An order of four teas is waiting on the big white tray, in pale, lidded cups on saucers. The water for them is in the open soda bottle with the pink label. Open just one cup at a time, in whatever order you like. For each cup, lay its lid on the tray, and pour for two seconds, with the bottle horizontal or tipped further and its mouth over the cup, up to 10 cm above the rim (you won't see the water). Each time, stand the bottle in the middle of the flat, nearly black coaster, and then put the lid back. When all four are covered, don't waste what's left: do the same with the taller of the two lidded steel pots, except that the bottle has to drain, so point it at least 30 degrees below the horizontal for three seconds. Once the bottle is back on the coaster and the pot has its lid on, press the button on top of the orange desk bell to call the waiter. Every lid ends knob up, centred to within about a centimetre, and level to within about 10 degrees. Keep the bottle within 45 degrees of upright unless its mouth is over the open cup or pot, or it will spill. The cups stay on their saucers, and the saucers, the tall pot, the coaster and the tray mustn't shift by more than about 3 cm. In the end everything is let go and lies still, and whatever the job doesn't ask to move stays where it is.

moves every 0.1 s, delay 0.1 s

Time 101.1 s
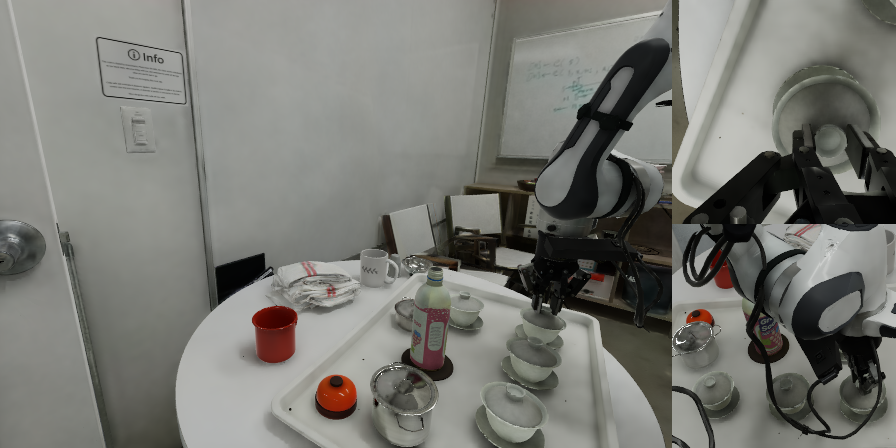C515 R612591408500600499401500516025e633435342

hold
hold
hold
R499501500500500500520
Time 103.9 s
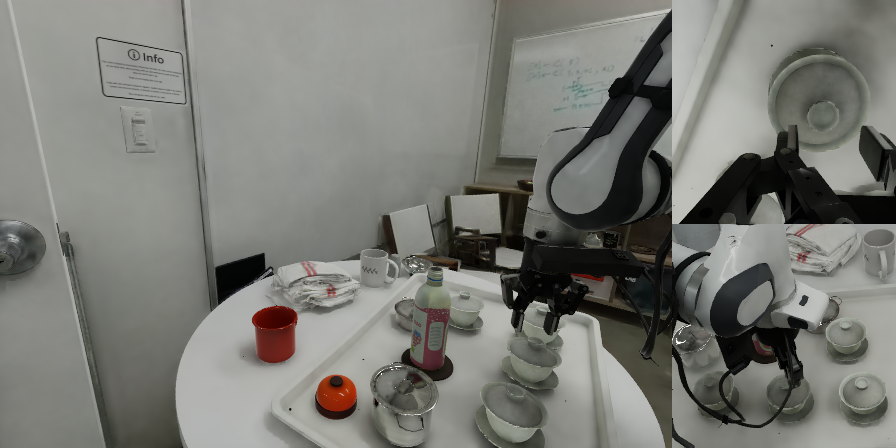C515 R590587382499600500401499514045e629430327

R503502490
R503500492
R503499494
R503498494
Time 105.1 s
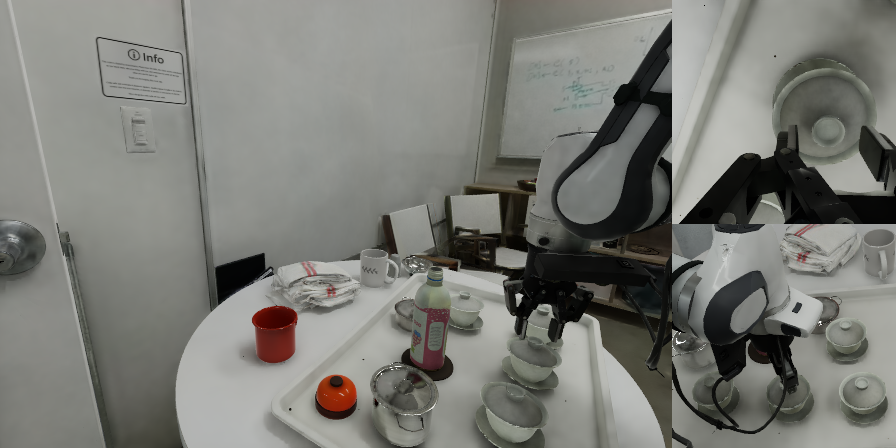C515 R591588380500600501401500516045e628431326

R500499498
hold
hold
hold
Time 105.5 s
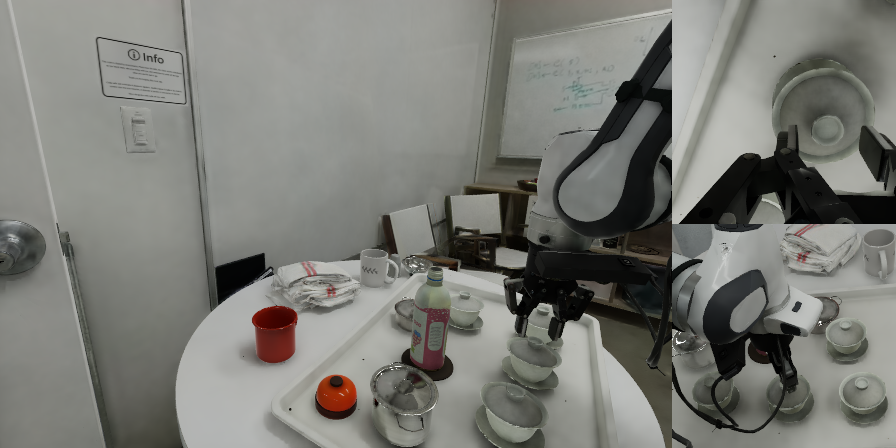C515 R591587380500600501401500516045e629430325

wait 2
R498504499
R498507499
R498510499
R499512501
R500512503
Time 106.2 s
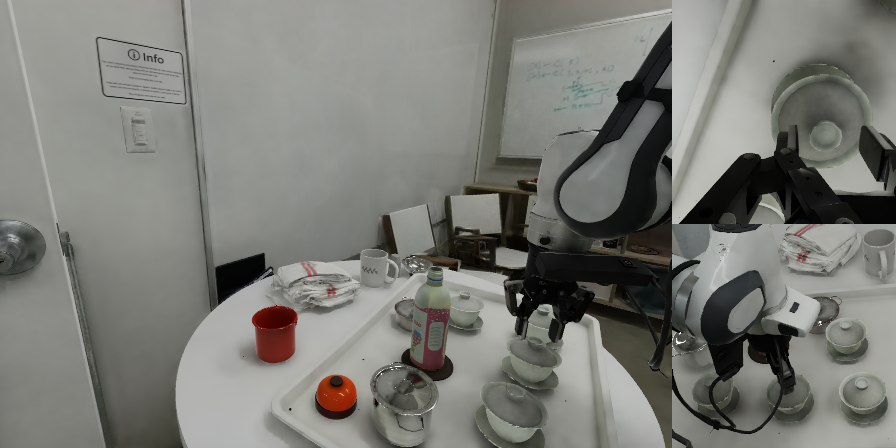C515 R590588378500600500401500515045e628430325

R501511505
R501509506
R500508506
R499508506
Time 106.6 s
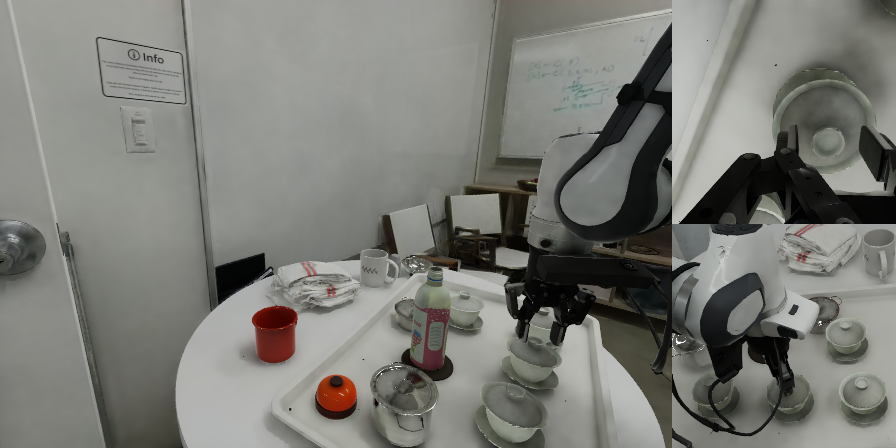C515 R591589378500600500401500515045e628431326

R499507506
R498506506501501500460
R497504504500501500460
R496502503500500500460
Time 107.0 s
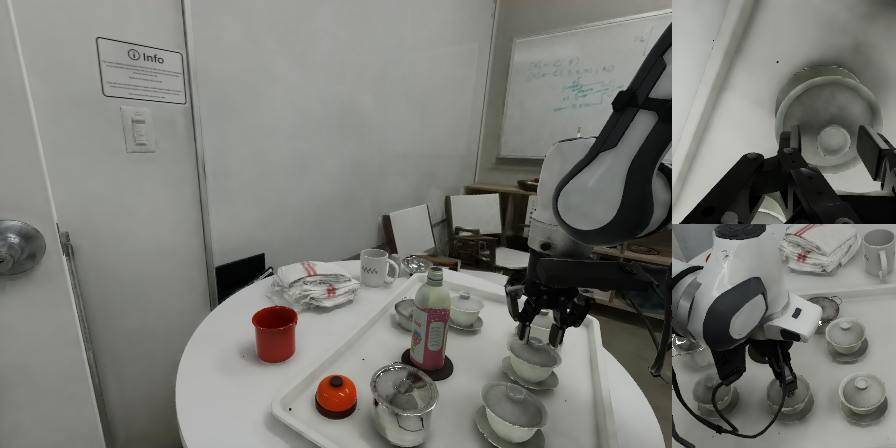C515 R591590379500600500401500516037e627432327

R497500501500500500467
R499500500500500500474
R500500499500500500474
R501498498500500500474
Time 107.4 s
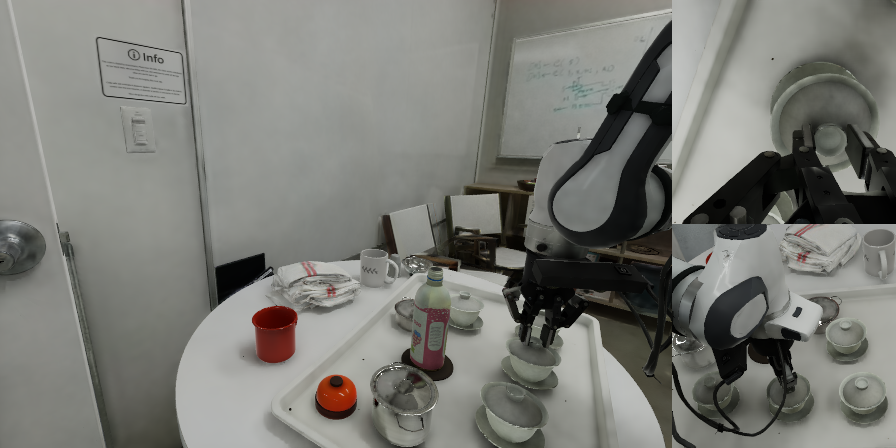C515 R590591380500600500401500516025e627432327

R501496498
R501490498
R500484499
R501478499
R501472498
R502475495
R503479493
R505485491
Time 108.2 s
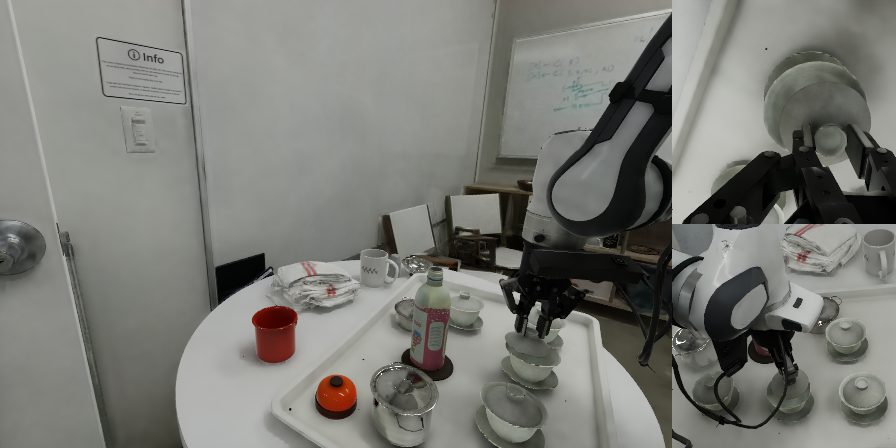C515 R588586382499600502401499515025e628431325

R508489490
R508491490
R508491490
R507491491
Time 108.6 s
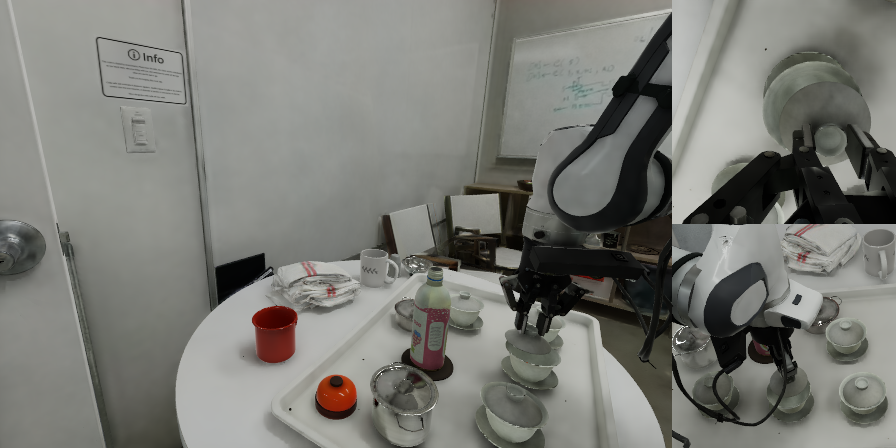C515 R589586381500600501401499515025e629430325

R504492493
R503494496
R501497499
hold
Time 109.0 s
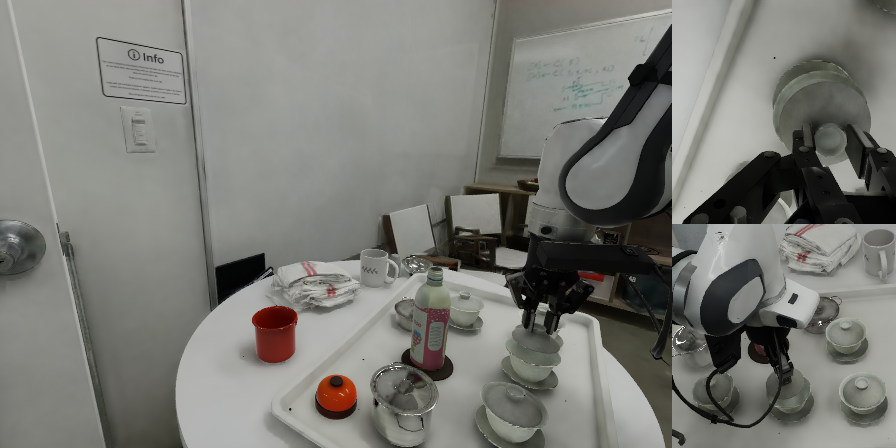C515 R590583379500600500401500516025e631428323

R499502502
R499503502
R499503502
R499503502
R499503502
R499503502
R499503502
R499503502
R493499509500498500490
R487494516500496500490
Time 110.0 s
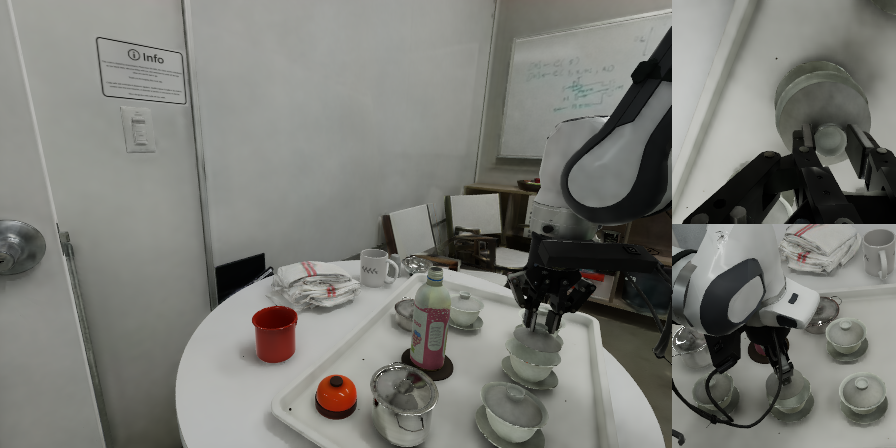C515 R591583379500600500401500516025e631427323

R477488525500493500490
R470485532500491500490
R471486531500492500490
R469492533499491500490
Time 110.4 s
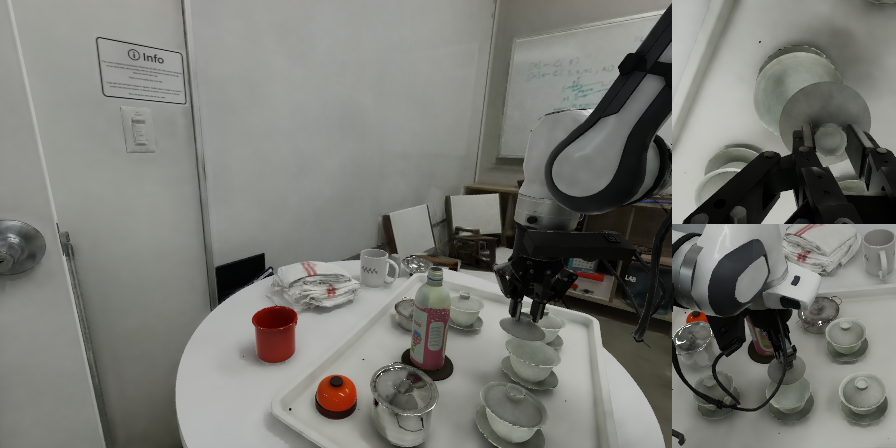C515 R583579385500600501400500510025e630428324

R468499534499490499490
R471512534499490499490
R474523532500490499490
R482538525500490500490
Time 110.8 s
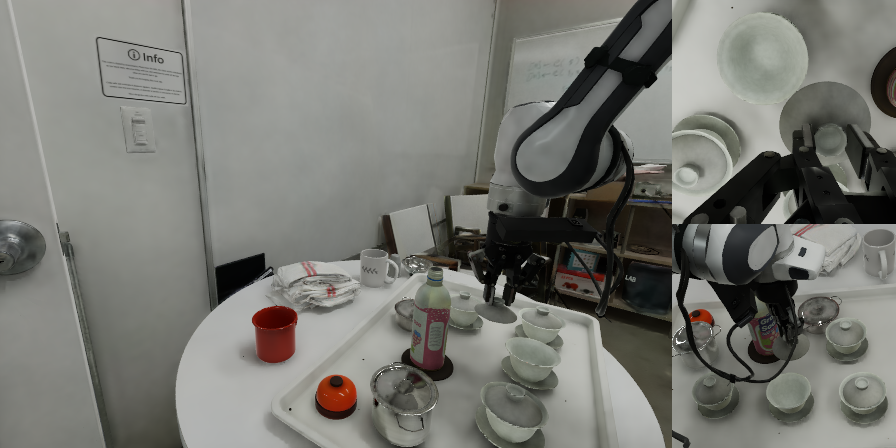C515 R576578393500600501400500503025e628432327

R487547519499491500490
R491547515499492500490
R491543513500494502490
R490536510500496503490
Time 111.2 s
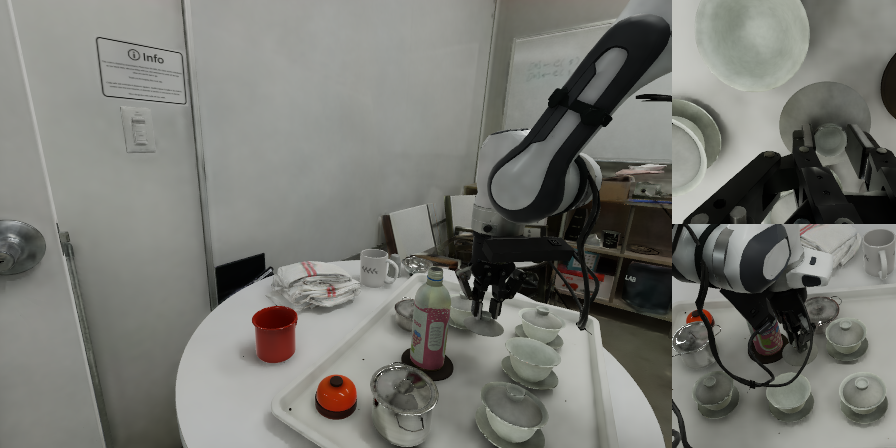C515 R575589397503600500400503494025e622440332

R490529507500497503490
R490523506500497503490
R491518506501498504490
R491513506501499504490
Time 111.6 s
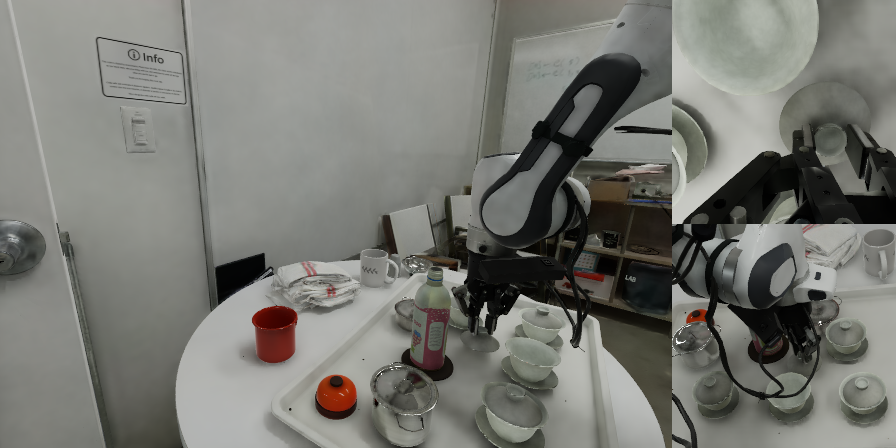C515 R574598398504600500400503491025e618447336

R492511505501499504490
R493511504500499503490
R493511504500499504490
R493512504500499504490
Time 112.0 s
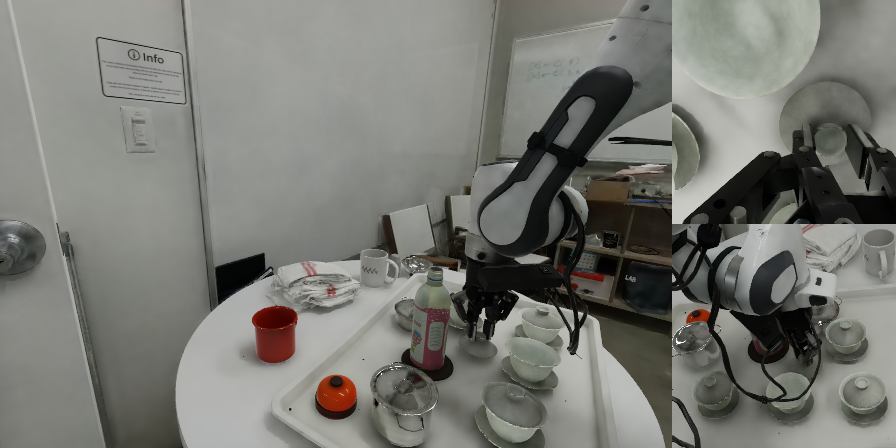C515 R574601398503600500401503490025e617449337

R493511504500500504490
R493508505500500503490
R493505504501500503490
R493503504501500503490
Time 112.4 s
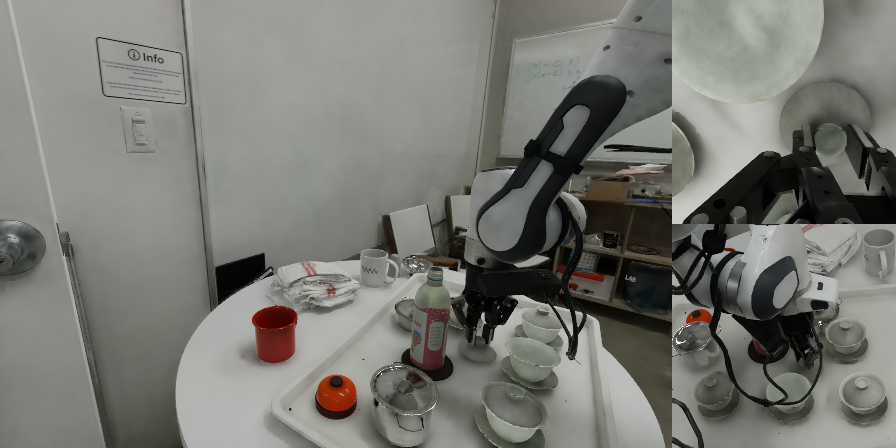C515 R574603398503600500401503490025e617451338

R493502503501500503490
R493501503500500503490
R494501503
R497501502
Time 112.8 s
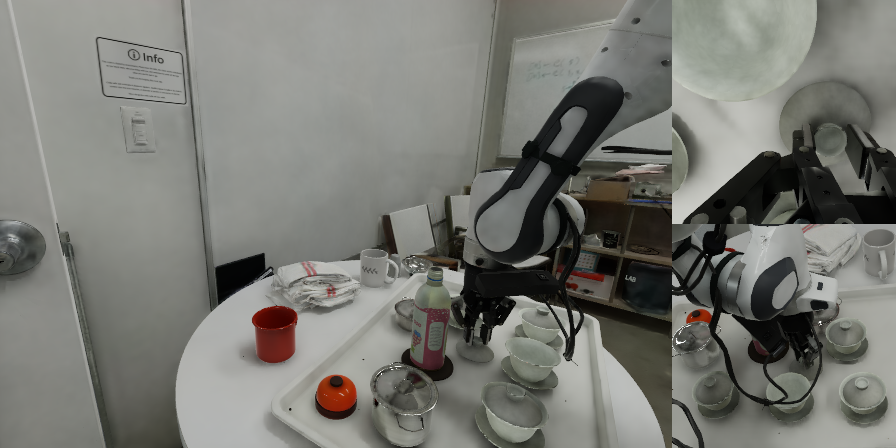C515 R573603399502600500400502490025e616451338

R499501502
hold
hold
hold
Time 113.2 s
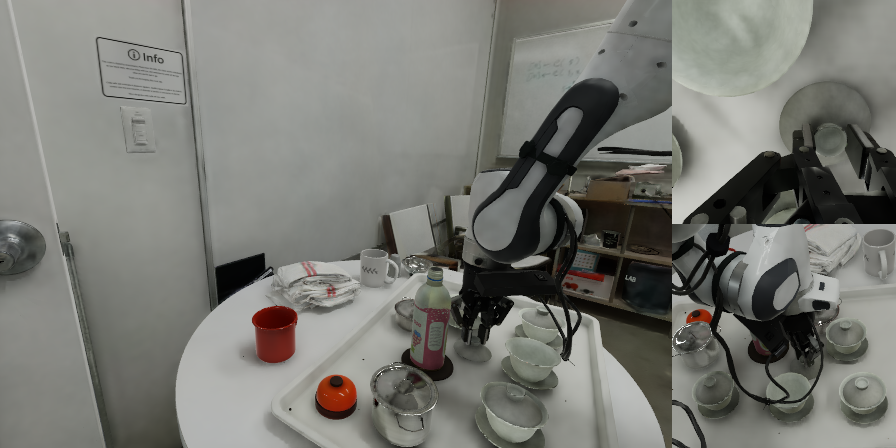C515 R573604399500600500400500490025e617452338

hold
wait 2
R500500500501500500520
R500500500501500500520
R500500499500500500520
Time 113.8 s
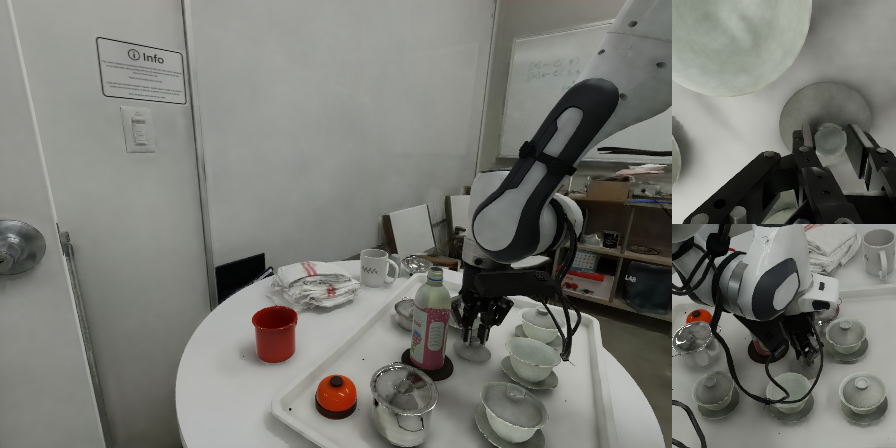C515 R572604399500600500400500490028e617452339

R501500499500500500513
R500491500498501500500
R499481502495502501500
R497474504490504502500
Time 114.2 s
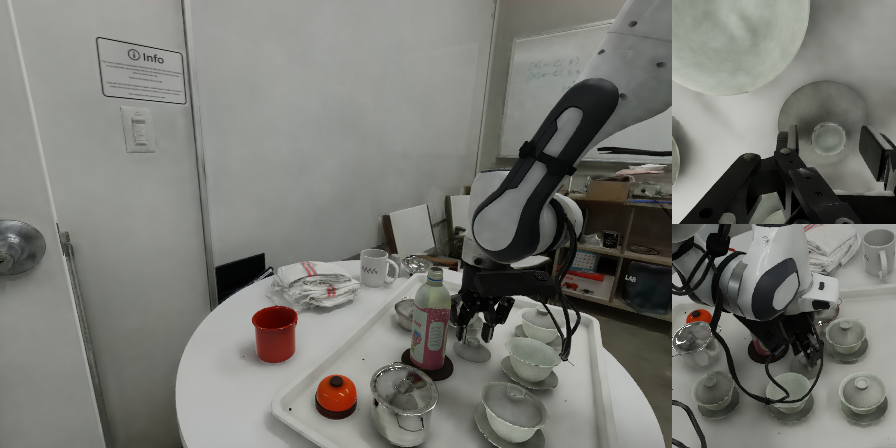C515 R572603400500600500400500490045e617451339

R496469505485507502500
R494465507480509503540
R491465507477510504540
R488467506475510505537
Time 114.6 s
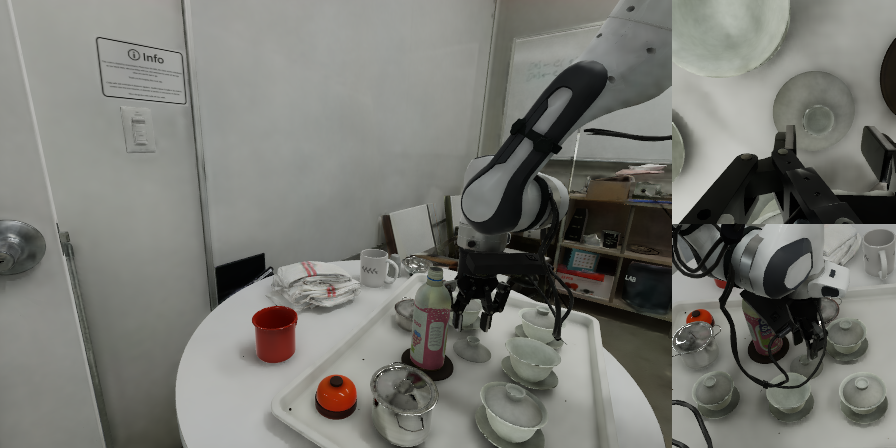C515 R571597401498599488400498497052e620450342

R486469505474511505527
R484471503474511505518
R482474502474511504510
R480479500474511503500
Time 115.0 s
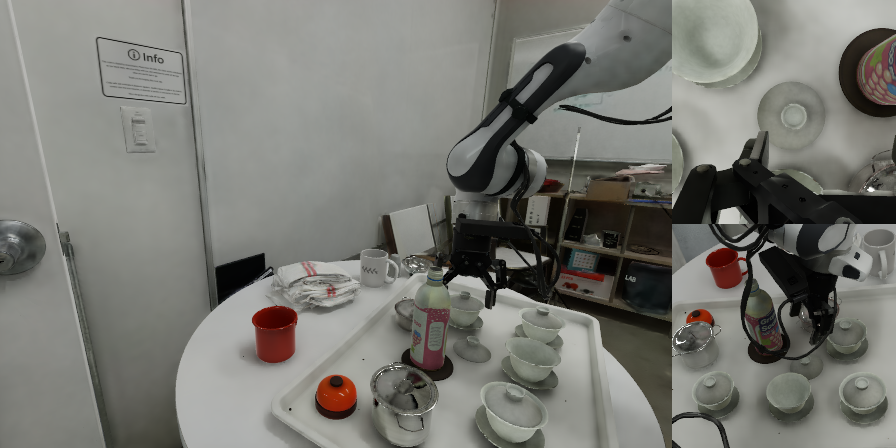C515 R567587403490593465401492509084e626450350

R479482499474512502500
R478484498474512502500
R478485497474512502500
R477485497474512501500
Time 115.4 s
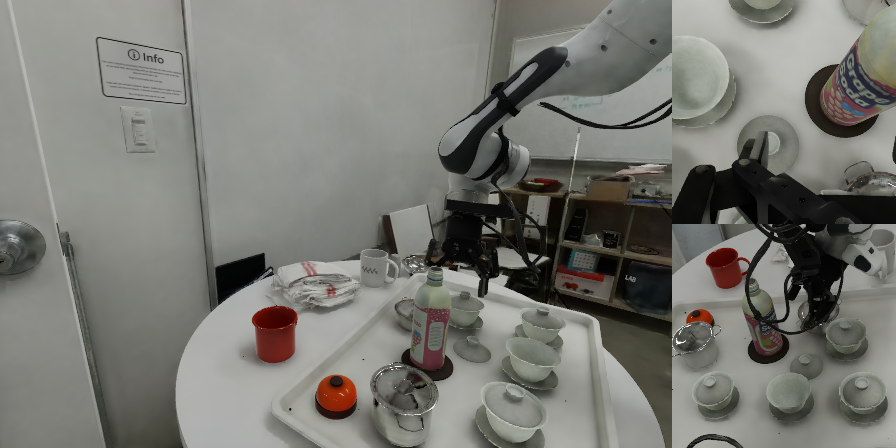C515 R561580402479579442403491523084e629458358

R478485498474512501500
R481488498477510500500
R485491499482508499500
R488494499485506499500
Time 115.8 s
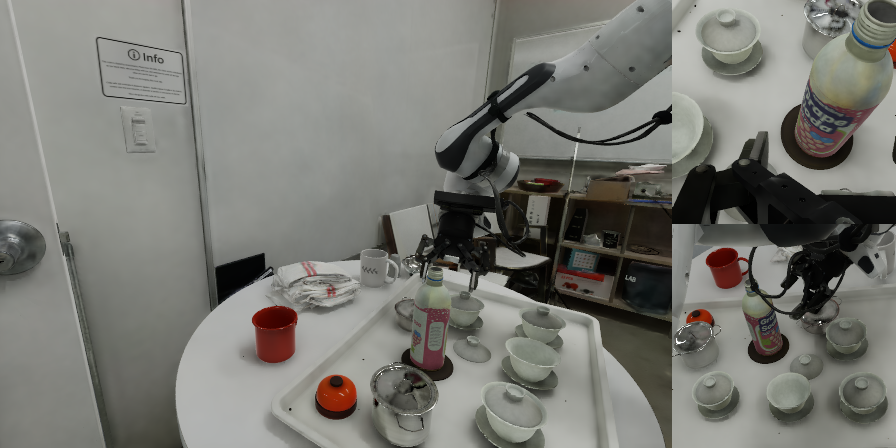C515 R555576401470566431406493534084e632465364

R490494497487505498500
R491494496488504498500
R492494496489504498500
R495495497491502497500
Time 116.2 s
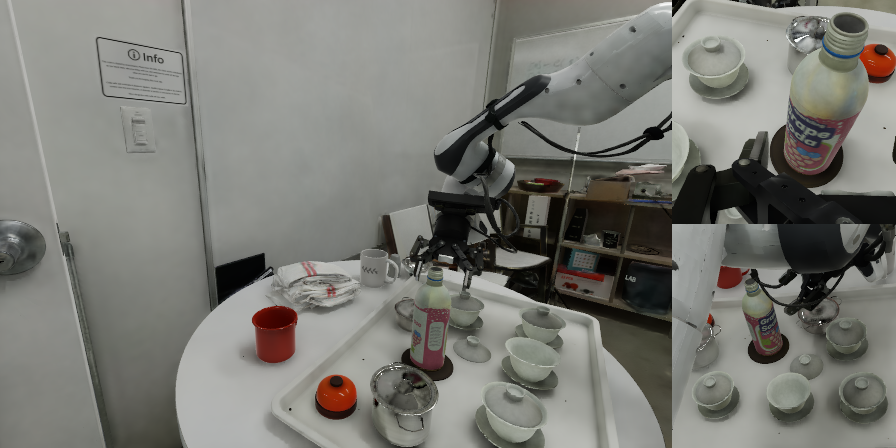C515 R552575401465557426408495539084e633471367

R499496498493501497500
R501497498495501496500
R502497498496501496500
R502497498496500496500
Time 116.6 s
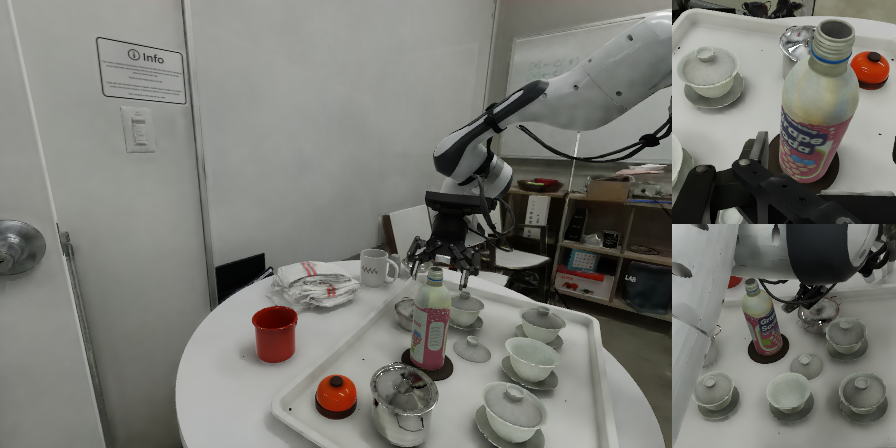C515 R550575401464554424409496541084e633474368

R503497498496500496500
R503499499497500497500
R503501499
R503501500
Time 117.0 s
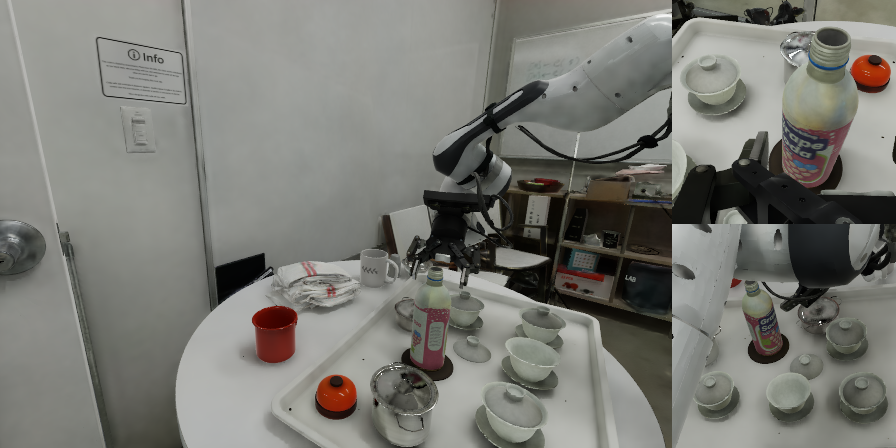C515 R550574400464553423409499541084e633475368

R502501499
hold
hold
hold
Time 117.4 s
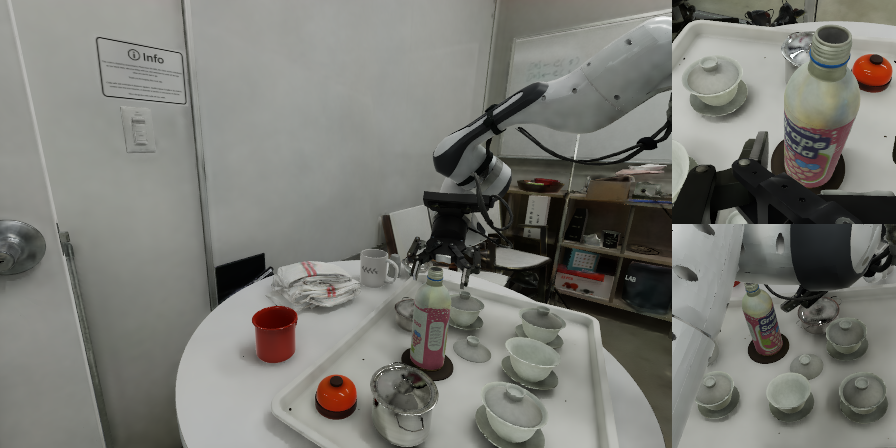C515 R551574400465552423409500542084e633476368

R497506492
R493512485
R487520474
R484528466
R486525471
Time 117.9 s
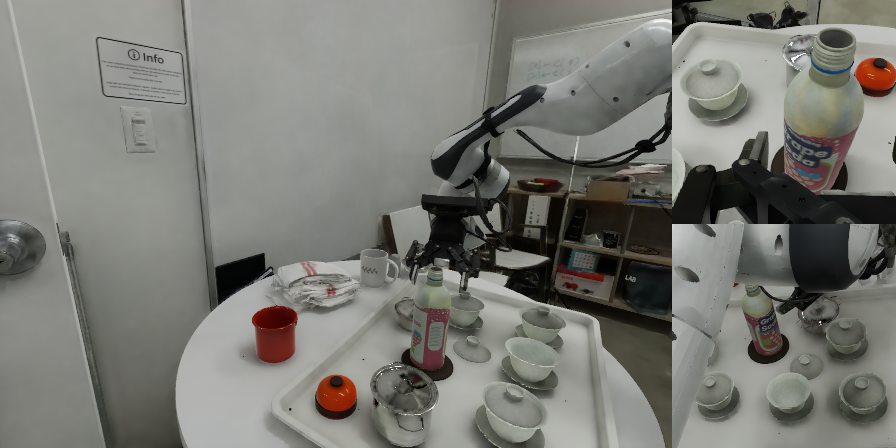C515 R549576396466552422409501541084e632476368

R489521475
R491516480
R493513484502502501500
R494511486502502502500
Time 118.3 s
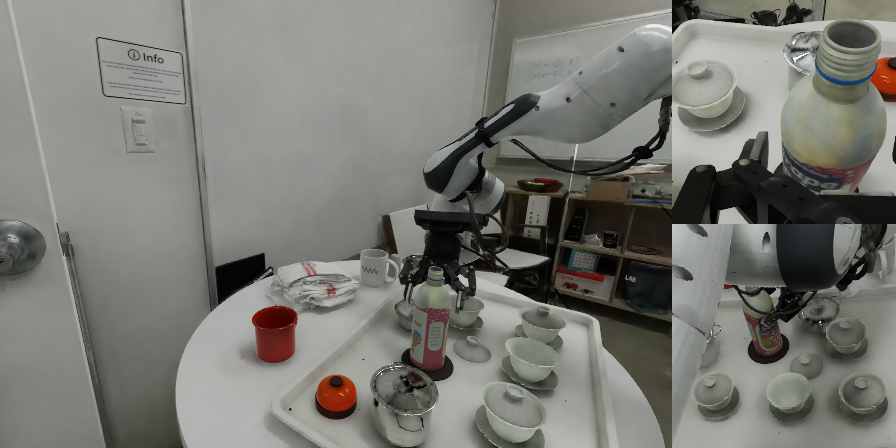C515 R545582388468552421408503539084e629477366

R495509489502502502500
R496506492502502502500
R497504495502502502500
R498503497502502503500
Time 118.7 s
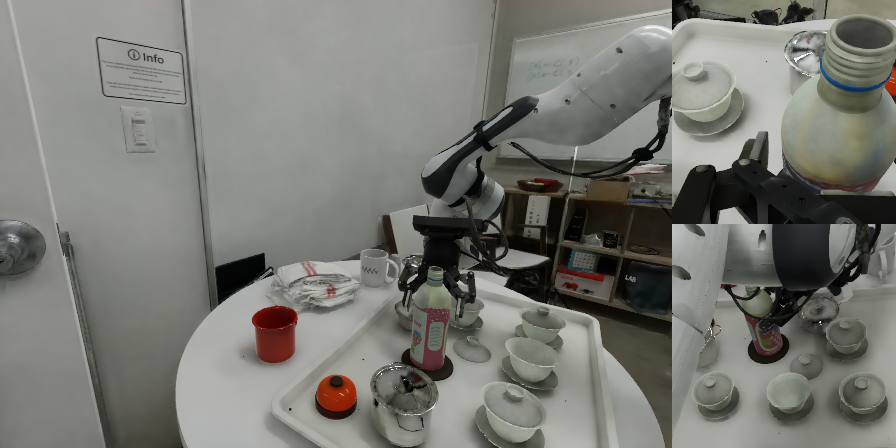C515 R544584386468552421408503539084e628477365

R498502498502502503460
R498502498502502503460
R498502498502502502460
R500501498502502501460
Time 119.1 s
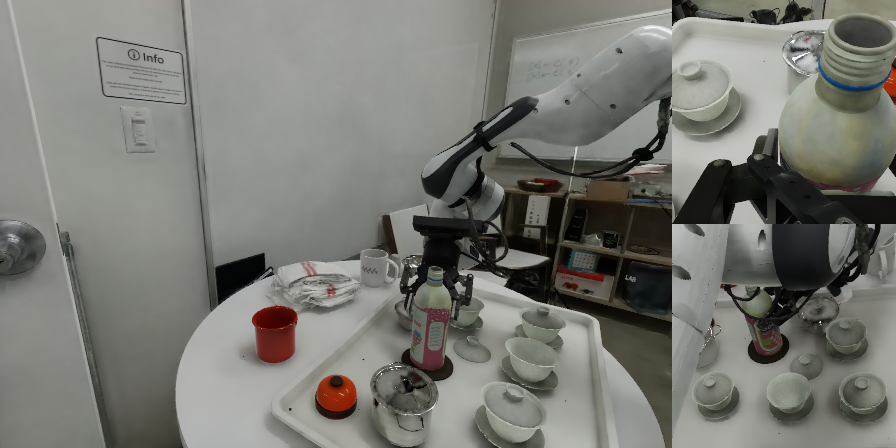C515 R544584386467552421408502540069e628477365

R501500498502501501460
R501499498502501500460
R501495499501501500460
R500492499
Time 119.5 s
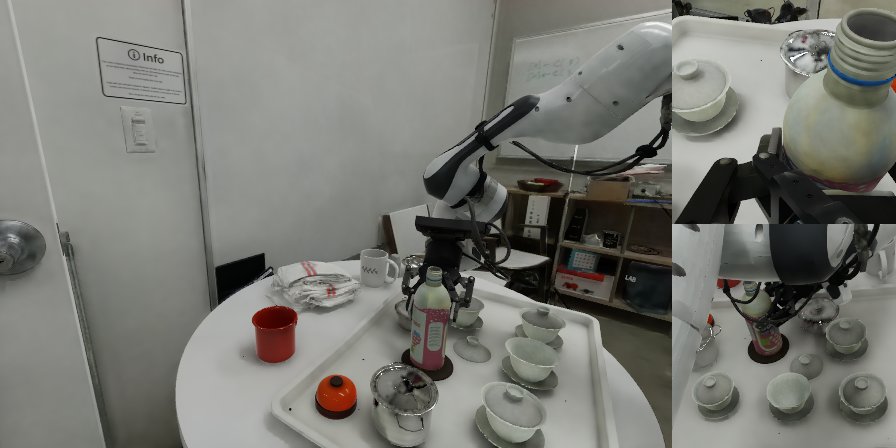C515 R544584386465553422409500541066e628475365

R501485500
R501478500
R502473500
R503470500
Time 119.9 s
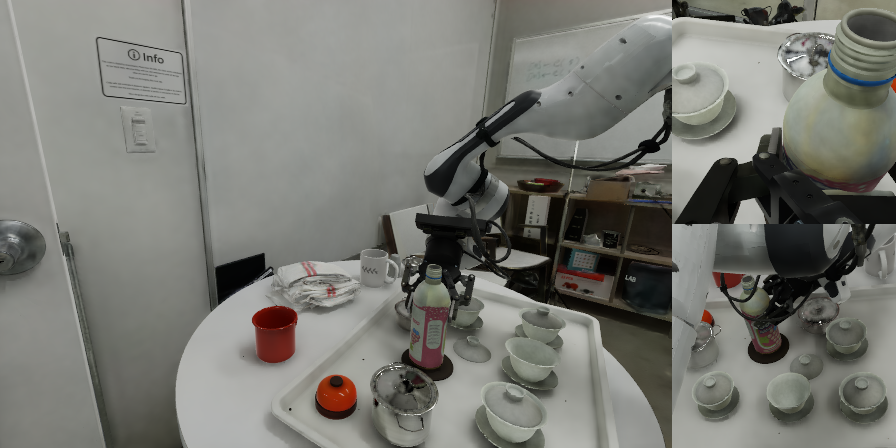C515 R543582386464553423409499542066e629472364

R503476500
R504482499
R504489498
R504492498
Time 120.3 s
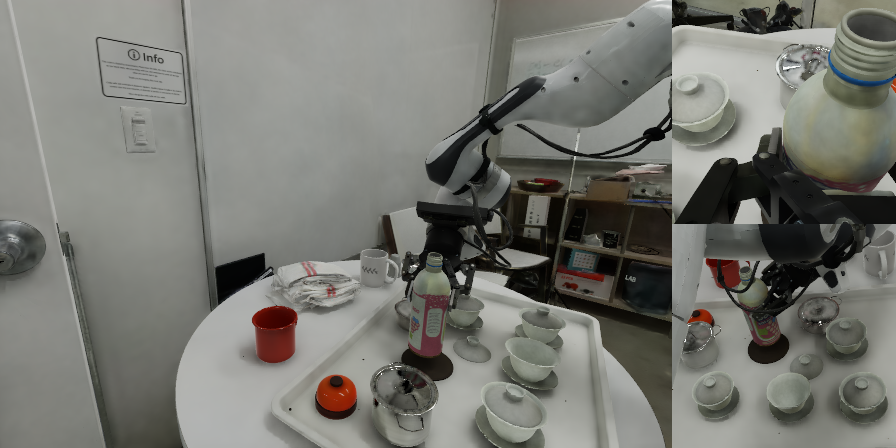C515 R543577386464554424409498542066e629469364

R503494498
R503493499
R502493500
R502493499
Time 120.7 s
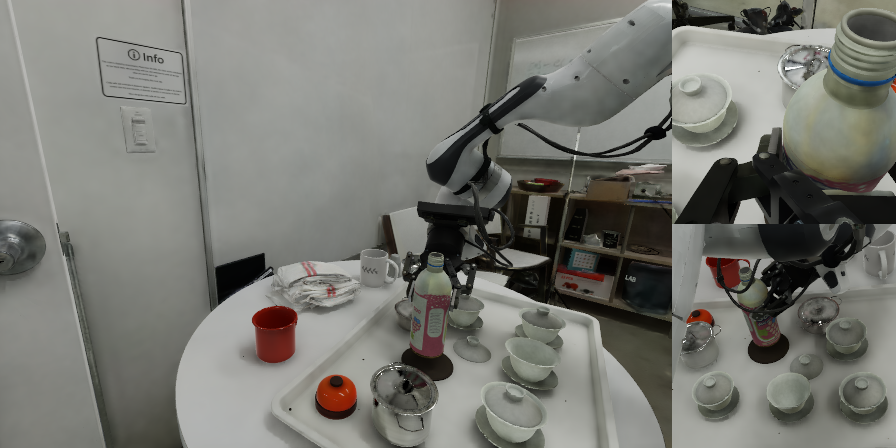C515 R544577386464554424409499542066e629468363

R501495499
R500497500
hold
hold
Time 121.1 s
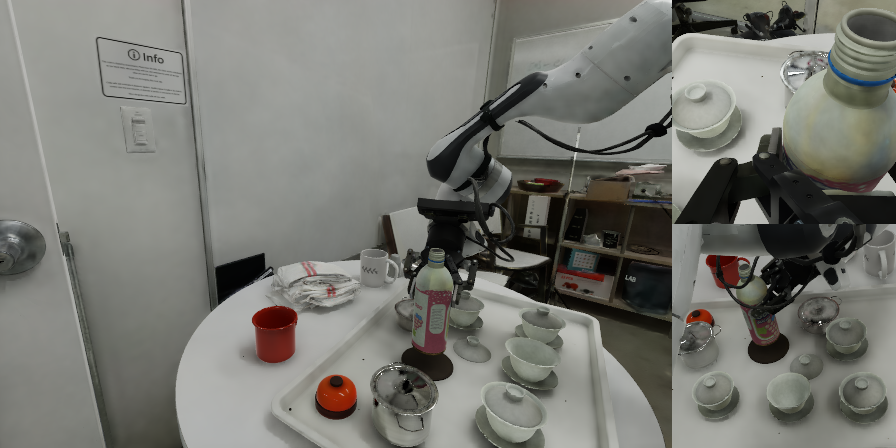C515 R544575386465553423409500542066e629468363

hold
R500502501
R500502501
R500502501
R500502501
R500502501
hold
R507494498501499498490
R514486495501499496490
R529471491501499492490
R541457487501499489490
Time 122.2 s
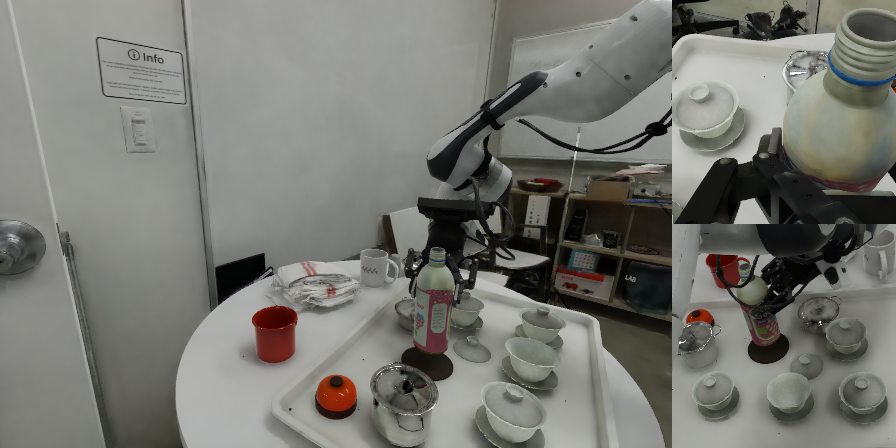C515 R546574386466554423409502541066e630464362

R555447488502500486490
R564442489502500485490
R565450491502500486490
R563461493502501487490
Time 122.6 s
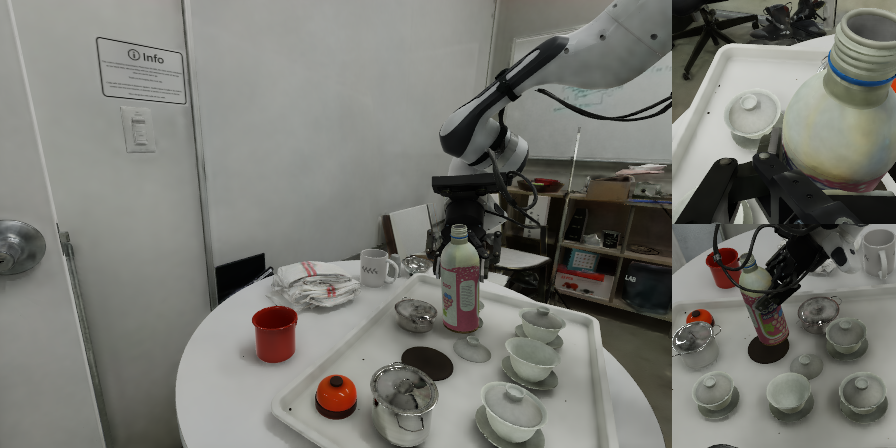C515 R560560386474559423410514541066e634452358

R558472494501501488490
R543484493501500491490
R541491494501500492490
R543495497501500491490
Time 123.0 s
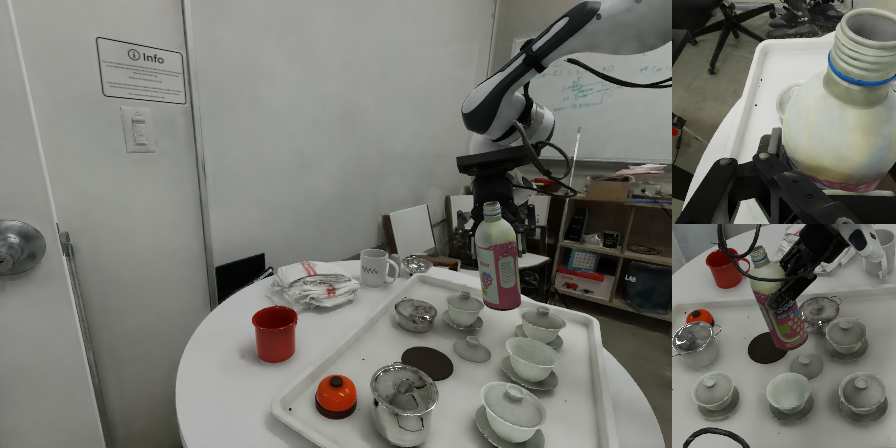C515 R573553387479561424412522542066e638443355

R548497499501500490490
R550503498501500489490
R550510495501500489490
R538510493501500491490
